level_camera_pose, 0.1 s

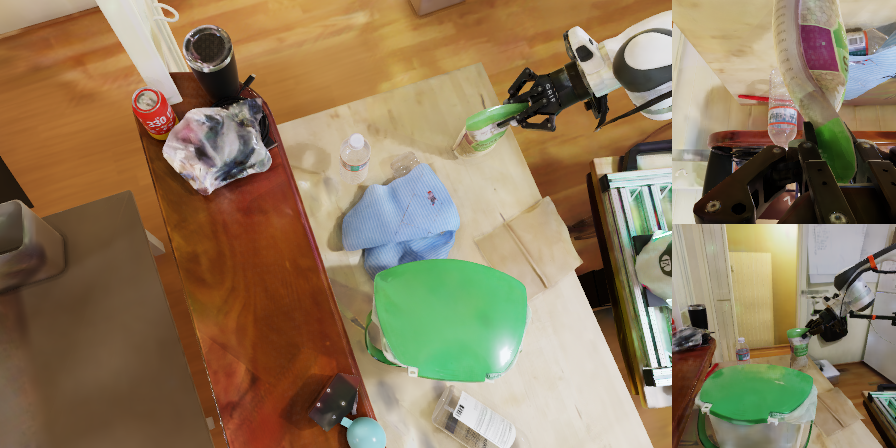R 337 1075 496, -77 60 -21, 28 1 -96, 19. Camera 1283, 1 97 25, 100 -1 0
R584769374423560479528501404019

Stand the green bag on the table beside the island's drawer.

R582766380419556481523501403000
